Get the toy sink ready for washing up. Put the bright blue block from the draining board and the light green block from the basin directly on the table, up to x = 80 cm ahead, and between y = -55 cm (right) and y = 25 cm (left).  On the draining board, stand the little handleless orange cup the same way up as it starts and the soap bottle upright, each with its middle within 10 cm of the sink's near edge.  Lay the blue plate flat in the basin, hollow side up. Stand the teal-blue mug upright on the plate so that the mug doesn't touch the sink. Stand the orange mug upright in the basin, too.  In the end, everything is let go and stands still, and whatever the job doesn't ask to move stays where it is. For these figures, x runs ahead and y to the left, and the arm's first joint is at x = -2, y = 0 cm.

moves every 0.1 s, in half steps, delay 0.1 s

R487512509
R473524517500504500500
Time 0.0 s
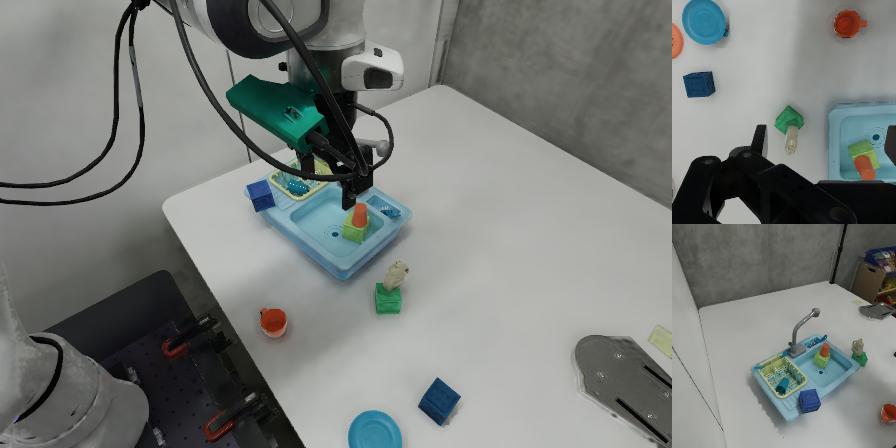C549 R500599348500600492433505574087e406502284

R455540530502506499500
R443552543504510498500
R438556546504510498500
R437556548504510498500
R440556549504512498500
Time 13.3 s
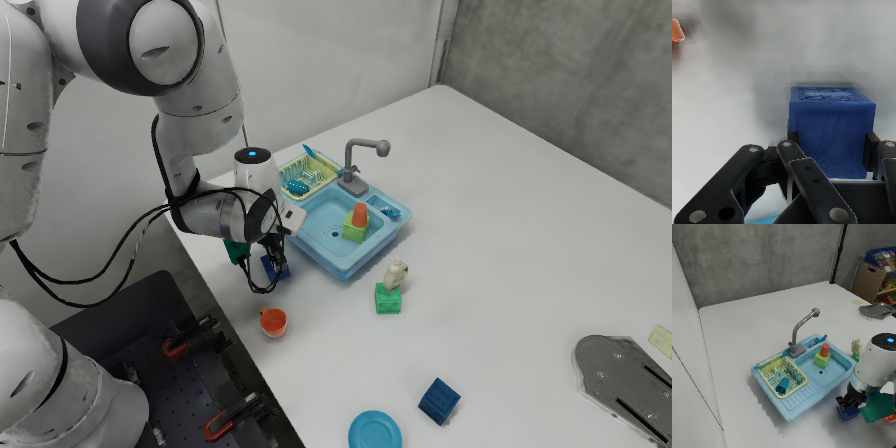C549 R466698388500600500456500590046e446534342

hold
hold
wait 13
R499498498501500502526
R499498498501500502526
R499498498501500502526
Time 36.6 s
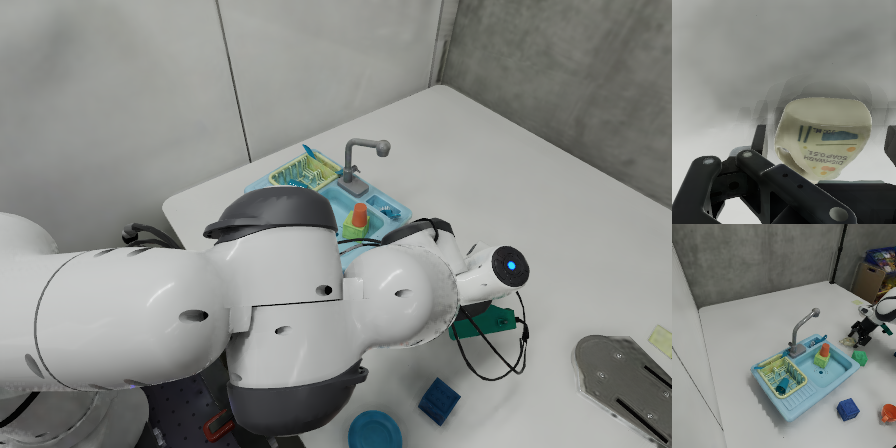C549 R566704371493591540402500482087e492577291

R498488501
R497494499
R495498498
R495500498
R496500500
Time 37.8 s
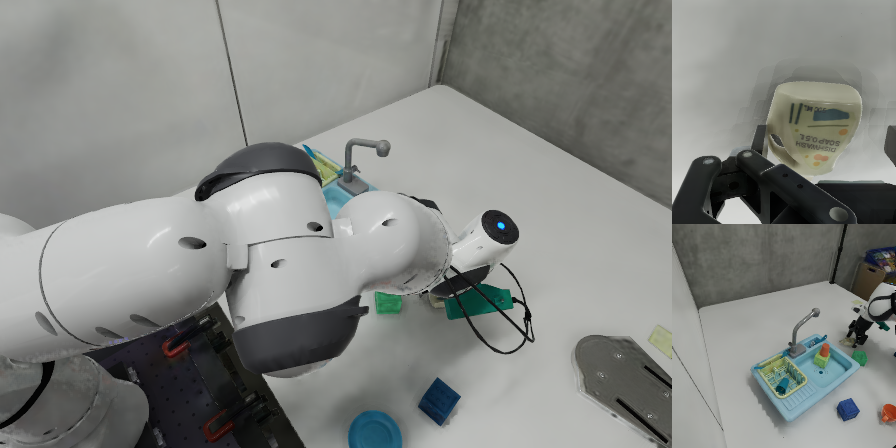C549 R564703372493598520402497481087e490572303

R525486483444504484500
R525494483444504484500
R526498484446504483500
R528502488445504481500
R530508493447504480500
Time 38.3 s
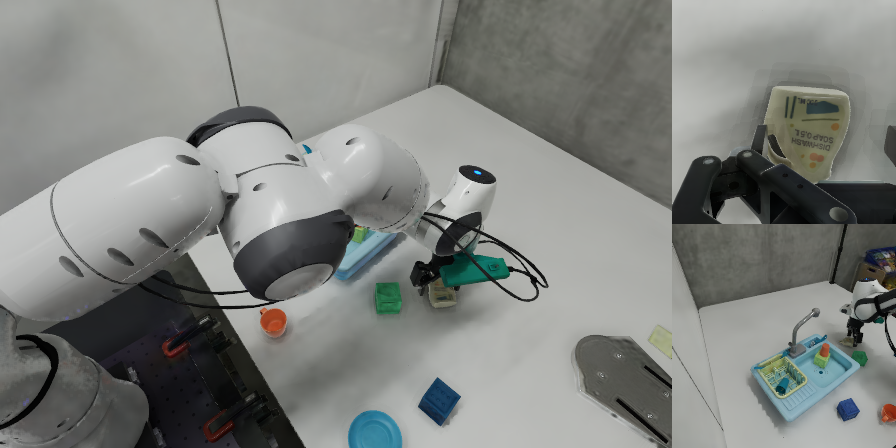C549 R564701370498599487402495481087e484572320

R530514498447502480500
R532516501449502479500
R534514505463502481500
R537512506479502482500
R536508504490502485500
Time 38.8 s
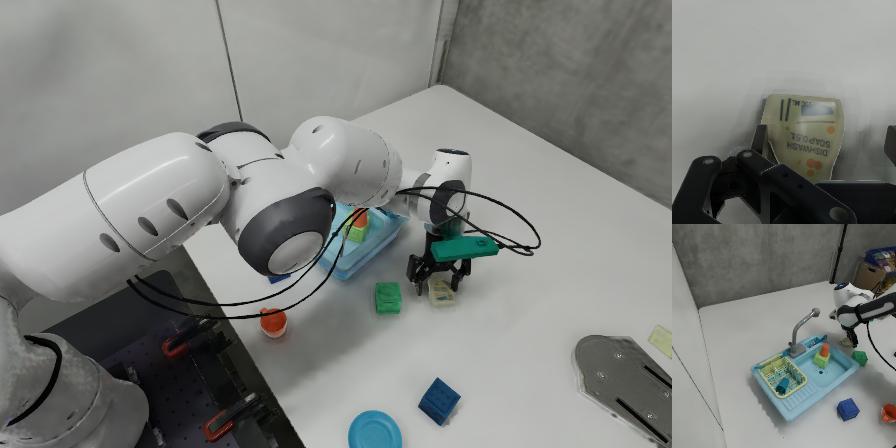C549 R564702369502592460402494482087e479582332

R534502496494502488500
R531496495496502488500
R527496500496502488500
R519498501497502490500
R509500504497502495500
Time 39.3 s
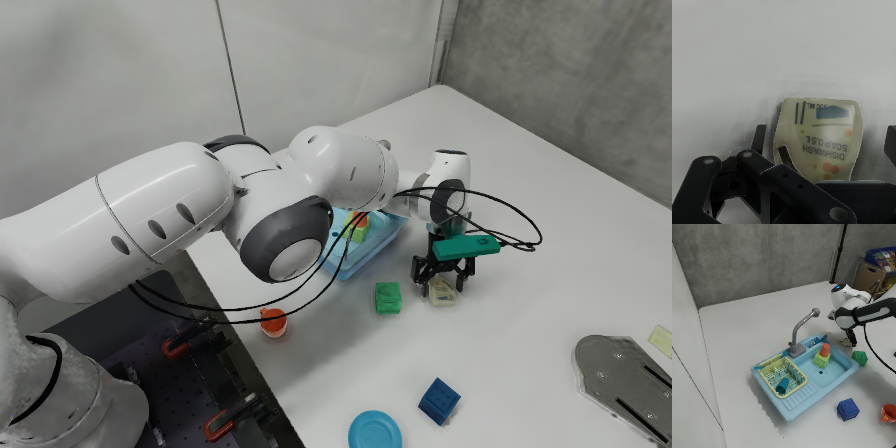C549 R567703369505590457401498483087e478587333

R502500504
hold
hold
hold
hold
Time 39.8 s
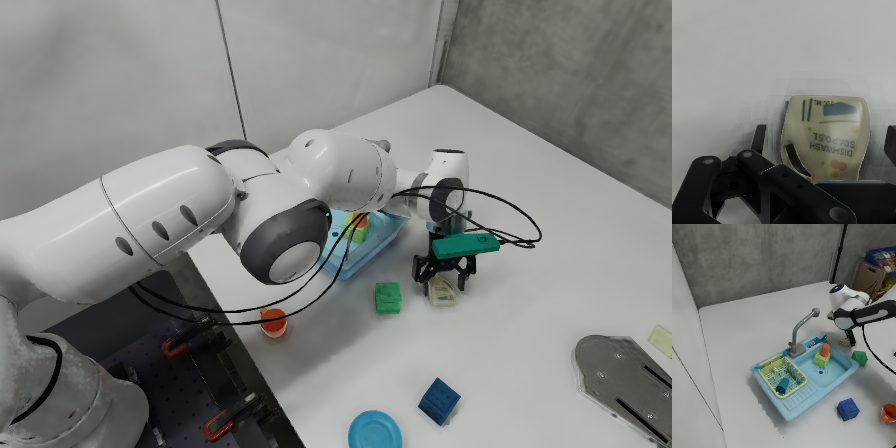C549 R568703369507590456401500484087e478589334

hold
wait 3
R499500498500500500460
R499500498500500500460
R499500498500500500460
R499500498500500500460
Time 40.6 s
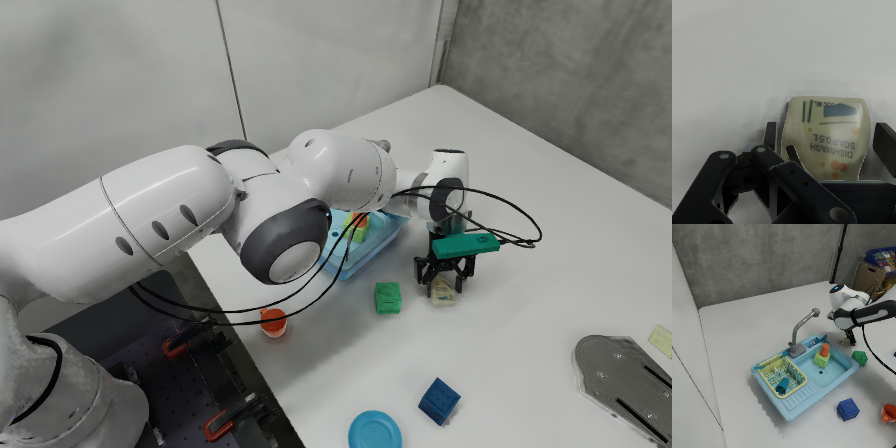C549 R568703369507590456401500484069e478589334

R500500500500500500460
R499500498500500500460
R499500498500500500460
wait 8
R498480501
R498458501
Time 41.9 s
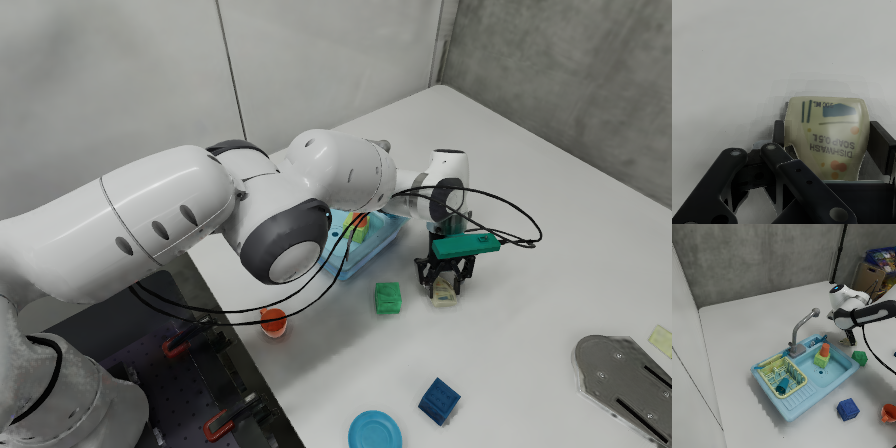C549 R568703369507590456401500484063e478588334

R499428503503502496490
R501402502505504493490
R501376502510512481490
R497358499514520470490
R487348498518526466490
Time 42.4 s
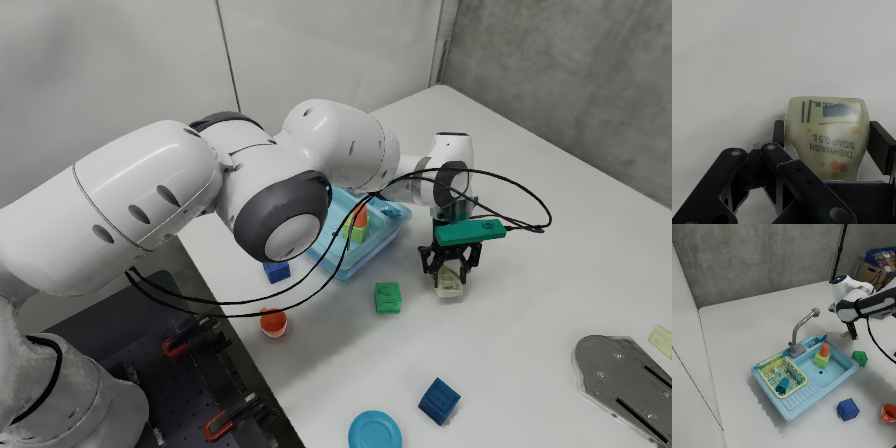C549 R570690370511590458401506488063e477575333

R478344496519528463490
R450356508521528462490
R425368521523528461490
R406410536522524464490
R395442541520522469490
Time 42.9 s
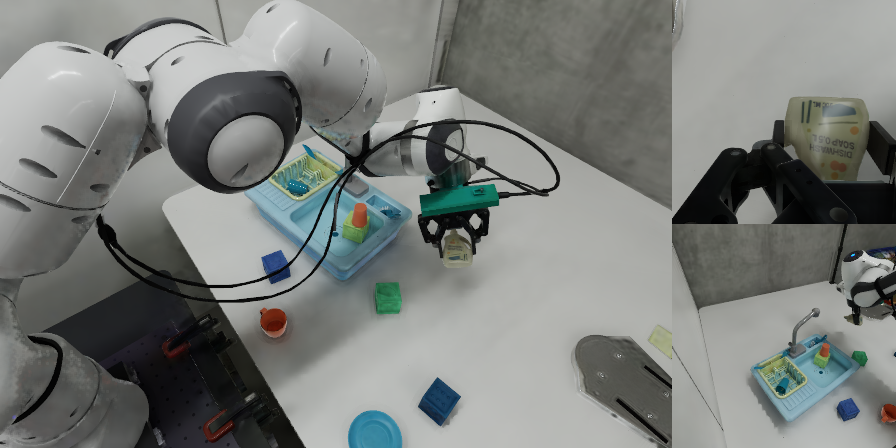C549 R568664373526590465405531509063e470547331

R399468544519520472490
R406482544520518474490
R414488547522518473490
R419488549522516473490
R421486552522516473490
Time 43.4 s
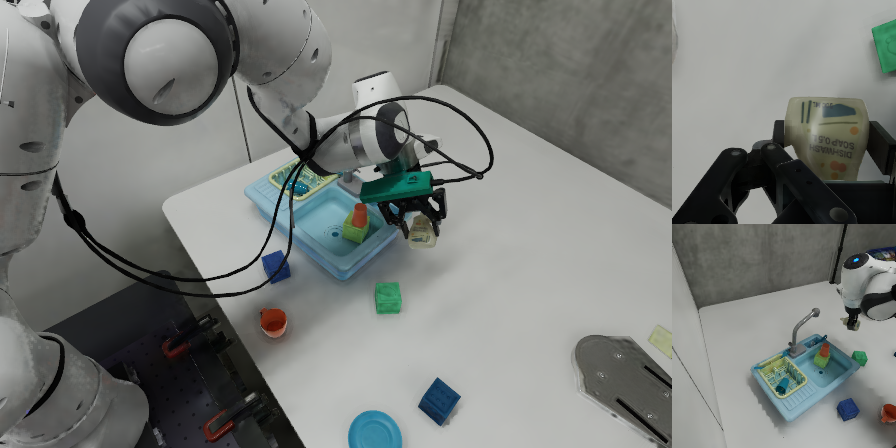C549 R549660381537588471414545526063e457533333

R423484556523516475490
R426482557523516475490
R427482558525516474490
R428482560525516474490
R428482560526516475490
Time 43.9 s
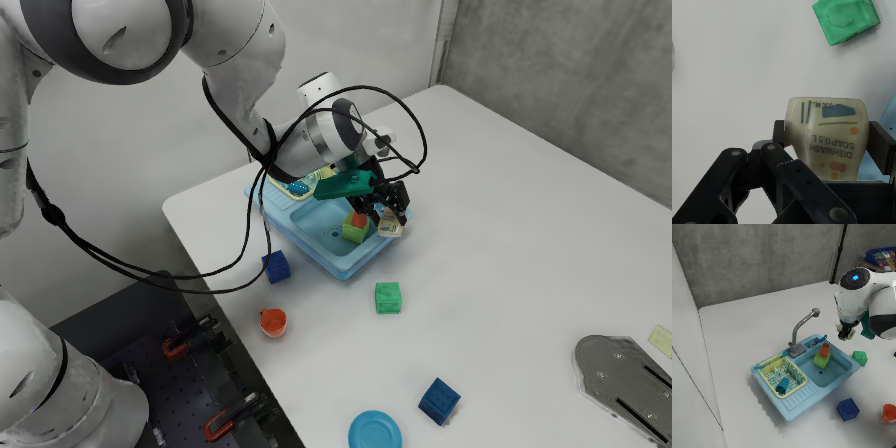C549 R533660390548584476427554542063e446528336

R426482561526516475490
R427482563526516477490
R429484564526514477490
R429484564528514476490
R429484564528514476490
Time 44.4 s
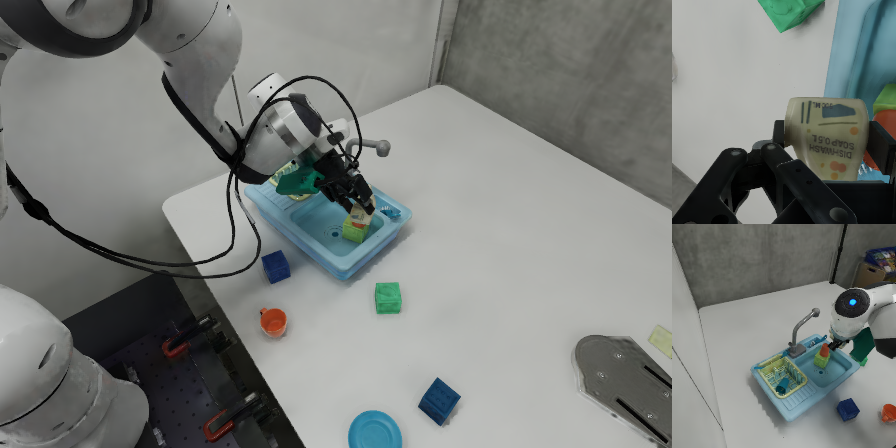C549 R517660399558579482441556558063e436526340

R431482563526514477490
R431482563526514477490
R431480563526514475490
R433478562525514474490
R431478563525514474490
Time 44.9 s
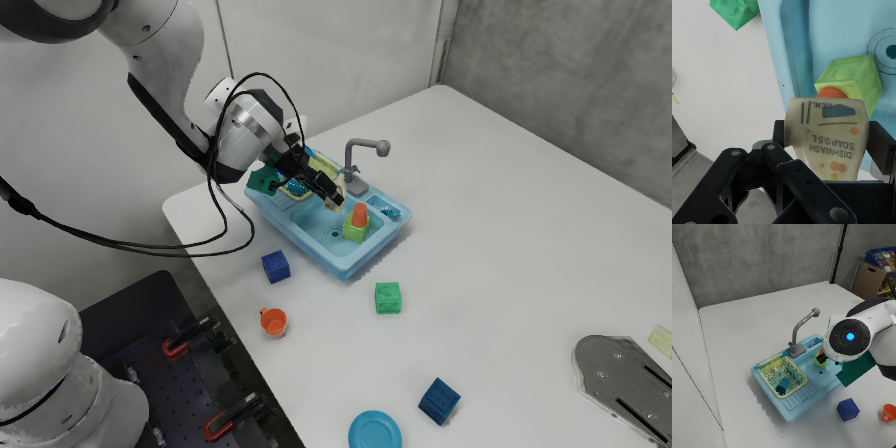C549 R502660408566574489454551573063e427525343

R432480565527514475490
R435484565527512475490
R434488568527512475490
R432492569527512475490
R434494573528512476490
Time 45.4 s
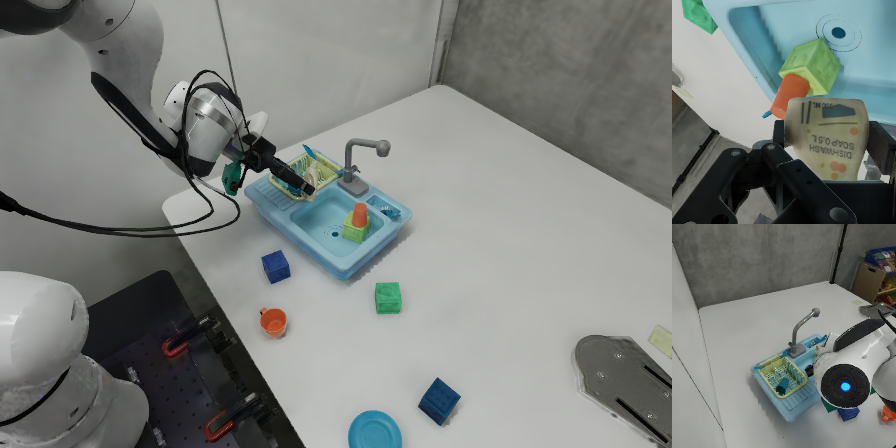C549 R487658417575566495468543585063e417526346

R431494579528512476490
R431494583530510475490
R430496586530510475490
R428500587530510475490
R425504586530508475490
